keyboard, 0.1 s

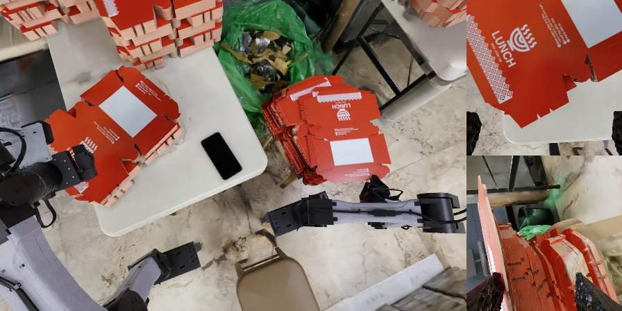R 563 997 172, 23 43 87, -13 90 -41, 51. L -352 513 123, -18 87 46, 94 0 35, 94. Camera 984, 0 96 27, 100 0 0

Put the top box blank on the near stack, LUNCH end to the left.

R> d5 s5 x1
